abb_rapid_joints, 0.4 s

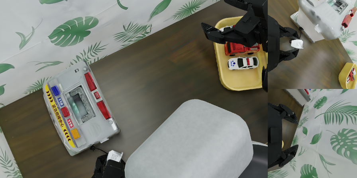R joints 18 -7 -27 -153 18 69 59, 380 -329 242, 79 23 -58, 28 -96 0, 92. L joints 54 24 -16 -141 -25 42 -22, 161 121 21, 43 -37 -82, -74 -67 -8, 43. Camera 155 49 1144, 15 -9 -98, -50 -87 0
T_ROB_R: MoveAbsJ [18.4,-6.9,-26.8,-152.7,17.7,69.5,59.2], vmax, fine, tool0;
T_ROB_R: g_MoveTo 92.4;
T_ROB_L: MoveAbsJ [54.0,24.0,-16.0,-141.3,-24.9,41.9,-22.0], vmax, fine, tool0;
T_ROB_L: g_MoveTo 42.9;

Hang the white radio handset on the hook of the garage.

T_ROB_L: MoveAbsJ [55.4,25.7,-12.7,-143.8,-24.1,45.5,-23.3], vmax, fine, tool0;
T_ROB_L: g_MoveTo 0.0;
